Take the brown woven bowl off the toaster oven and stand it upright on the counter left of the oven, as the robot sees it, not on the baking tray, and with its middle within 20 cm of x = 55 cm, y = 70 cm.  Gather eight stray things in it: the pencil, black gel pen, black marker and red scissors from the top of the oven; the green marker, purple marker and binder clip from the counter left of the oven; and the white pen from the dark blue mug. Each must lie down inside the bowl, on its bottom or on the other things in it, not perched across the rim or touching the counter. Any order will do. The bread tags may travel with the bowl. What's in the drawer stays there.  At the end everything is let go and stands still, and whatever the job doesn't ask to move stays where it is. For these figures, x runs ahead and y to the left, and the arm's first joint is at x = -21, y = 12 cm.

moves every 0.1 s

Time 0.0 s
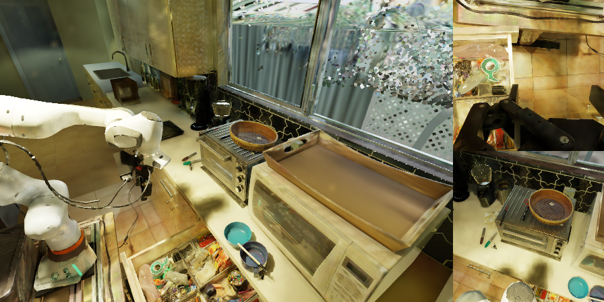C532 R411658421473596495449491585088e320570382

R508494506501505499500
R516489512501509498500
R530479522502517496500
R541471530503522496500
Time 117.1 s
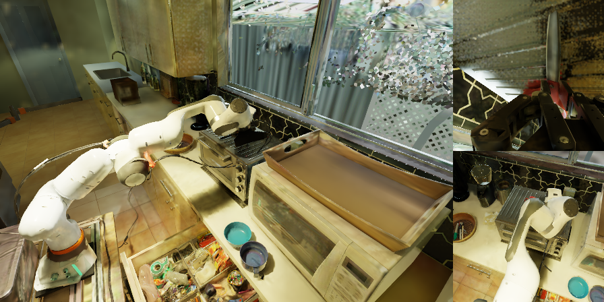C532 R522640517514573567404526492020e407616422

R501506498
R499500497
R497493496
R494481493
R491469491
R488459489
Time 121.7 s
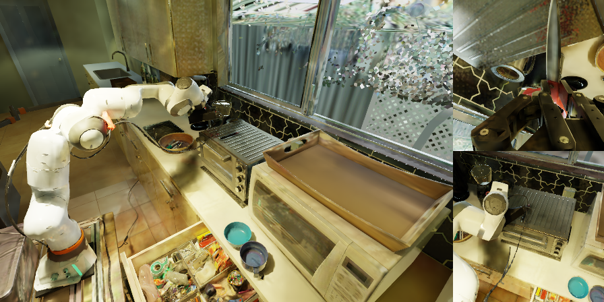C532 R471625547524572565404525508020e374580420

R429525536497511499490
R433528538498511499490
R439534540498511499490
R442537542499510498490
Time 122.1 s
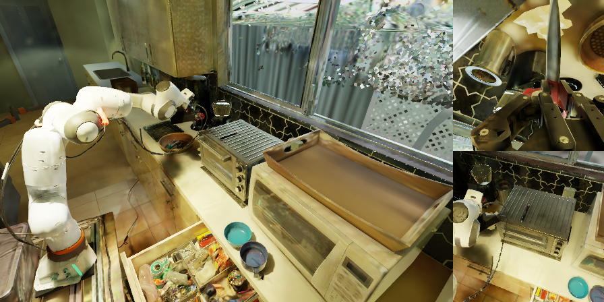C532 R449635560530574561405525517020e366579424

R447542544499510498490
R450546548500509498490
R454551551501509499490
R456554554501508499490
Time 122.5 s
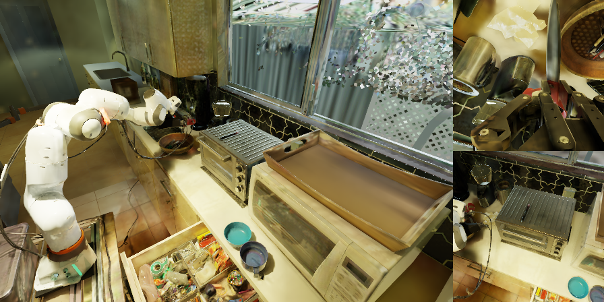C532 R431650572535574557406525525020e363581432

R457555556501508498490
R458553559501508498490
R459550563502508497490
R459549566502508497490
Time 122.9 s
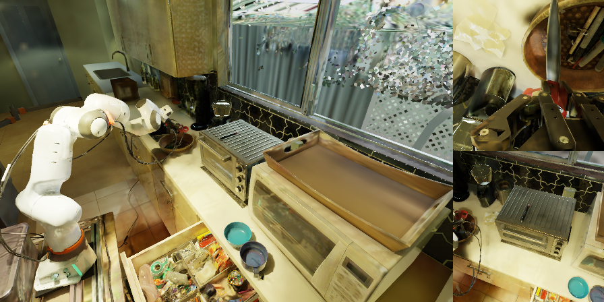C532 R415668584538576554408523531020e359588444

R464550563502507496490
R468551559501507495490
R483549545501505495490
R494545534501504494490
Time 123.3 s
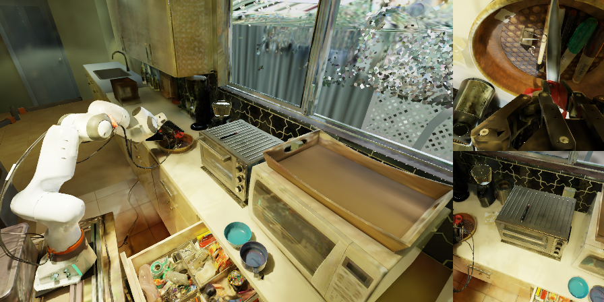C532 R404685595540576552410522536020e355599456

R504534524501502494490
R507524520502501494490
R506515518502500495490
R502511517502500495490
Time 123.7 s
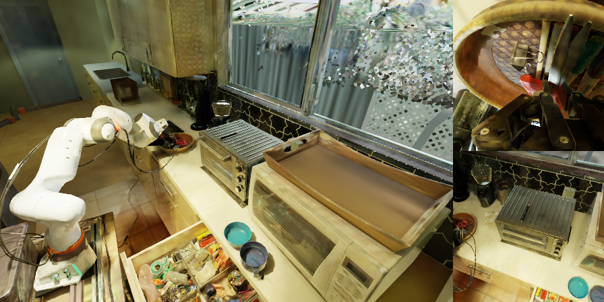C532 R405694597541575551410524538018e354604460

R500506516501500496490
R498505514501500496490
R498505513501500496514
R498505513500500496512
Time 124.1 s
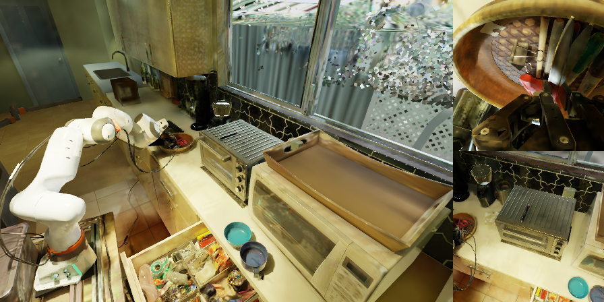C532 R405694597542575551411524538021e354606461

R498505513500499496512
R498503513500499496505
R499500512501500496500
R500497509
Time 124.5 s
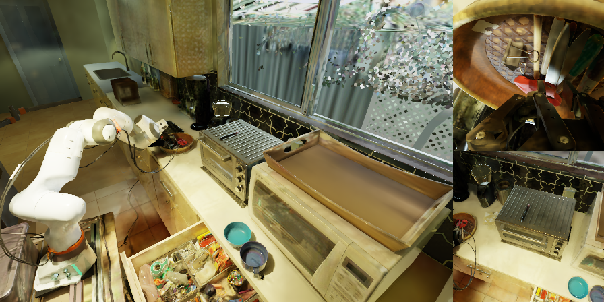C532 R405696599543574552411526538030e354608462

R501498506
R501498502
R503497499
R503497498
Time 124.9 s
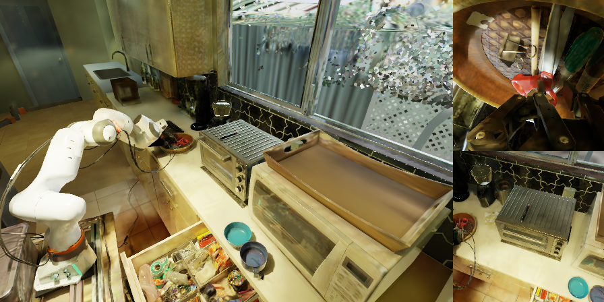C532 R405696601544573552411527538030e353609463

R501498497
R500499497
R499500497
R499499497
R499499497
R499499497
R499499497
R499499497
R499499497
R499492497
R499484497
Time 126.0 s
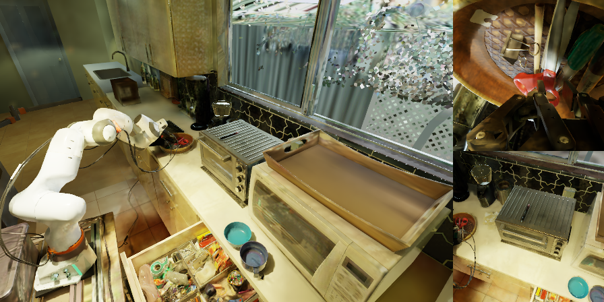C532 R405694601545573552412527538030e353608463

R500468496499500501510
R501456494499500502510
R512445483498501503508
R523440472498503505500
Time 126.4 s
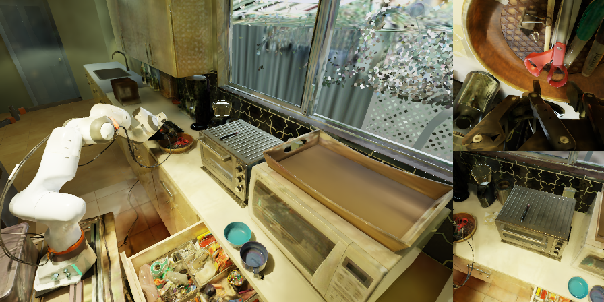C532 R408681600546572551413527541040e354603459

R535439461497504507500
R541440453497505508500
R542442450497505509500
R541443449497505509500
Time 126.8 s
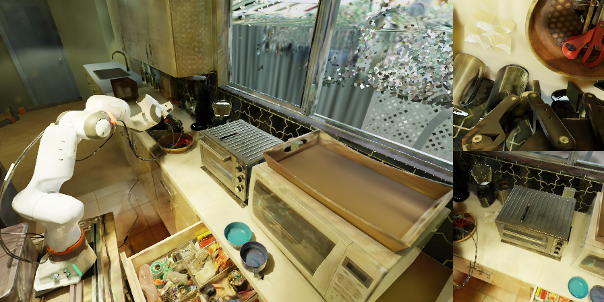C532 R423661589546576546415523548040e358593449

R539444450497505509500
R538444452497505509500
R540446453498505509500
R542447454498505509500
